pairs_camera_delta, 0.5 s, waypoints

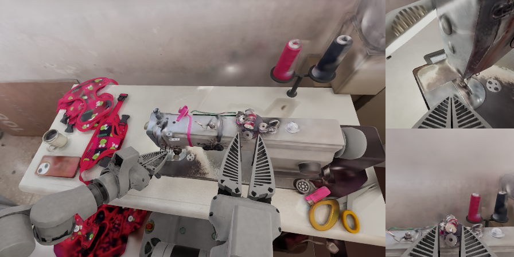R 107 27 347, 23 -78 59, 97 12 -22, 30. L -97 91 625, 54 -26 80, 79 48 -38, 0. Camera 594, -14 -46 -88

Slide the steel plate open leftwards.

R: position x=+0 y=+0 z=+0 rotation rx=-0.1 ry=-0.1 rz=+0.0 grip=+1 | L: position x=-29 y=+5 z=+9 rotation rx=-0.4 ry=-0.2 rz=+0.2
